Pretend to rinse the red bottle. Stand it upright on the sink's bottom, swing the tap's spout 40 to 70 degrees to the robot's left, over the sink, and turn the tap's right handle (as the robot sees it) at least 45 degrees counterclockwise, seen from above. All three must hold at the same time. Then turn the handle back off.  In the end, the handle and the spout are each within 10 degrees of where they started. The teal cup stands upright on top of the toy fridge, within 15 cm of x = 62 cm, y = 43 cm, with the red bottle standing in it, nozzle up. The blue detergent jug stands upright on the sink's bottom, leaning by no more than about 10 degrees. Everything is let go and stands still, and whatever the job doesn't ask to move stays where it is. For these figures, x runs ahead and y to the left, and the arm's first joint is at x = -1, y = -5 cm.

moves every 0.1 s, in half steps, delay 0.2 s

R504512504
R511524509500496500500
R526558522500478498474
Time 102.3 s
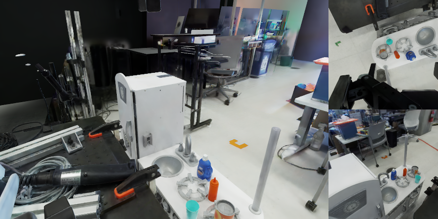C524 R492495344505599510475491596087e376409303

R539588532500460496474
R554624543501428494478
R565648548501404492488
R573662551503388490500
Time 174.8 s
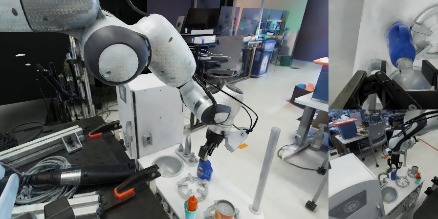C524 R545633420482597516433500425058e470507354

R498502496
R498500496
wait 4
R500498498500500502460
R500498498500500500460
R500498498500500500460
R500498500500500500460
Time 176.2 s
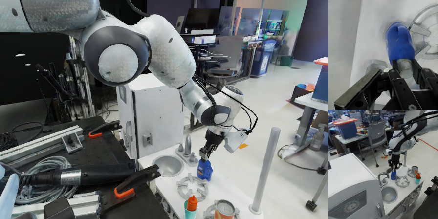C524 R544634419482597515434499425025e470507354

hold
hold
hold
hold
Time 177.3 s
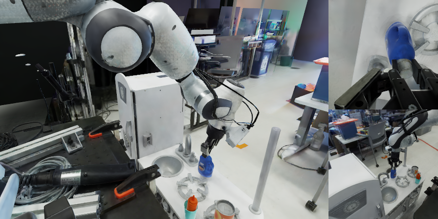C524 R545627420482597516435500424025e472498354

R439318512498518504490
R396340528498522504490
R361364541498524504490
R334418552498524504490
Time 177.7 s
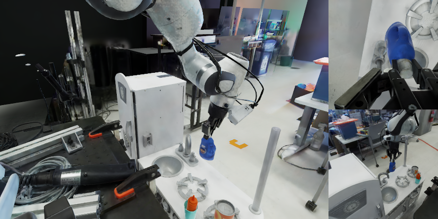C524 R543600424483597517431501427025e472473352

R321460557498526502490
R333522556498526500490
R348566553498526500490
R391614541500526500490
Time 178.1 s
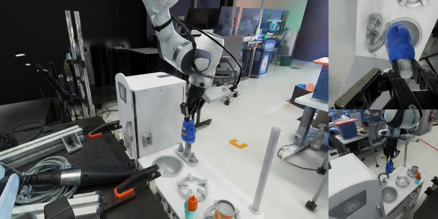C524 R518591434483597518425500433025e466456355

R431648531500526500490
R476676520500522498490
R506696516502518498490
R524686520502514498490
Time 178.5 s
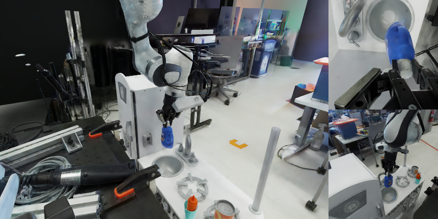C524 R501604437484597518421499439025e463458361

R533672525504512498490
R535644529504510498490
R535624531504508496490
R533600531504504496490
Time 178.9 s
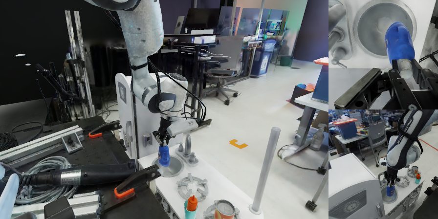C524 R498631436484597518418497443025e465478366

R531584529503502494490
R527560526501502494490
R526540522
R524526518
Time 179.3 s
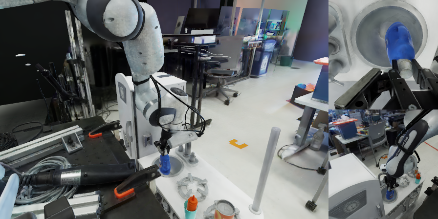C524 R499641437484597519417497444025e465489367

R522518516
R519518512
R517518510e496530500
R515516511
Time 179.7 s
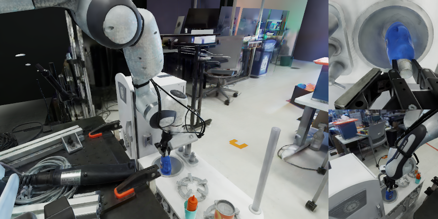C524 R500643438485597520417499444025e464493367

R515510511
R515502511
R513496509
R507494505
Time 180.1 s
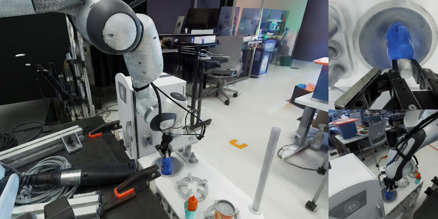C524 R501646439486597520417499444025e464495367

R502494502
R498496498
R496498498
R496498498
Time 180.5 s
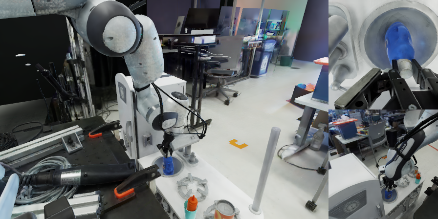C524 R503646440487597520416500445025e464496367

R496498498
R496498498
R496498498
R496498498
R496498498
R496498498
R496498498
R498496498
R500496500
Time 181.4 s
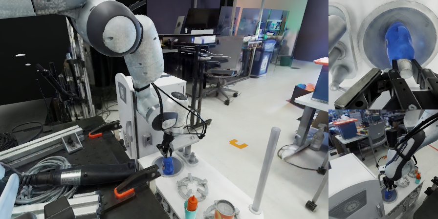C524 R503646440487597519417499445025e464496367

R502496500
R502496500
R502500498
R500506498
R500508498
R500510500
R500510500
R500510500
R500510500
R502510500
R502510502
R502508502
R502508502
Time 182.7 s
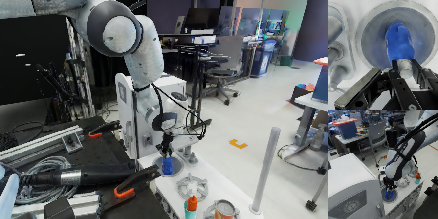C524 R502646439486597519416499445025e464496367

R504506504
R506504503
R507502505
R505502506
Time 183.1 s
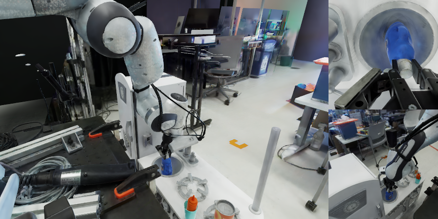C524 R502647439486597519416499445025e464497367

R502500504
hold
hold
hold
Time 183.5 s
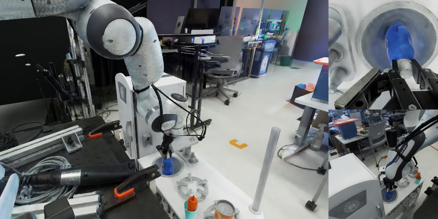C524 R502647439487597520416499445025e464498367

hold
R500500500500498500524
R500500500500498500524
R500500500500500500524
R500500500500500500516
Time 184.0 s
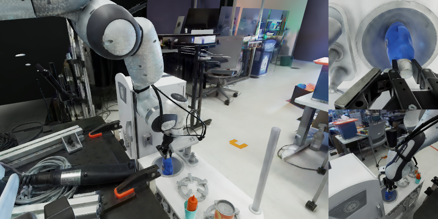C524 R502647440487597520416500445033e464498367

R500500498500500502507
hold
hold
hold
